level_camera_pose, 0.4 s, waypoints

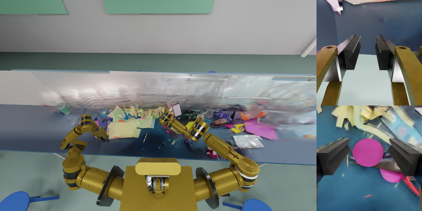R 63 1185 703, 12 90 42, 94 3 -33, 61. L -494 1070 483, 1 100 2, 100 -1 1, 24. Camera 1211, -1 77 64, 100 2 0
R516796426512590542594503467061 L377768371501600502600499501024

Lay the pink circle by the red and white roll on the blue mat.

R515796426511590542594504467062
